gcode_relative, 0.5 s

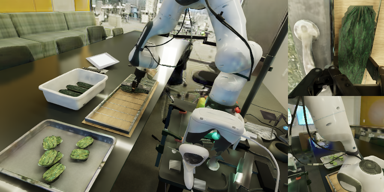R 522 -234 42, 20 1 -98, -9 100 -1, 51. Camera 123 716 586, 28 -82 -50, -92 -38 12

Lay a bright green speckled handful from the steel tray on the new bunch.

G91 G1 X0.2 Y5.4 Z28.2 A0.0 B0.0 C0.0 S51.4
